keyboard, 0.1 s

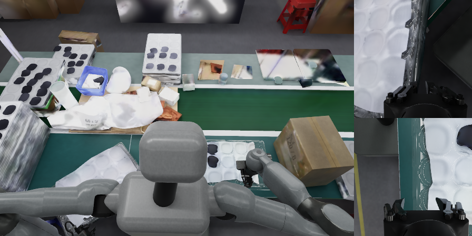R 375 1212 385, 7 100 0, 1 0 100, 70. L -426 1216 155, 0 88 47, 67 35 -66, 20. Camera 1340, 0 83 55, 100 0 0

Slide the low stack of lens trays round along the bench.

L> a1 f12
